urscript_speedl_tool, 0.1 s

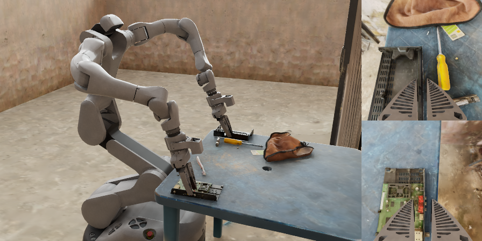R 45 787 1361, 29 95 -9, -30 0 -95, 41. L 269 794 1964, 40 90 -17, -39 1 -92, 20. Camera 824, 0 34 94, 100 0 0

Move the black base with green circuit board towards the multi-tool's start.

speedl(in_tool([-0.008, 0.001, 0.011, 0.00, 0.00, 0.00]), a=5) # right
rq_move(165) # right
speedl(in_tool([0.000, 0.000, 0.000, 0.00, 0.00, 0.00]), a=5) # left
rq_move(211) # left
